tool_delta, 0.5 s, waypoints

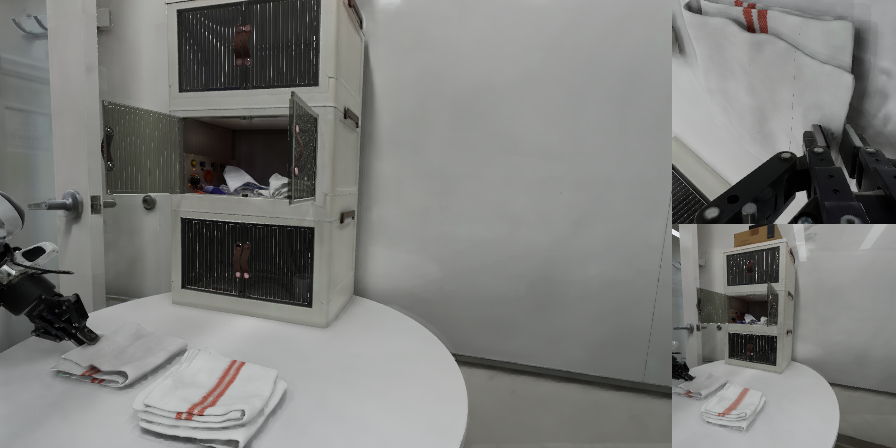R -476 322 622, 67 72 17, -74 64 20, 16. Camera 351, 0 11 99, 100 -4 0

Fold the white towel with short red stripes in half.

R500500499500501500484
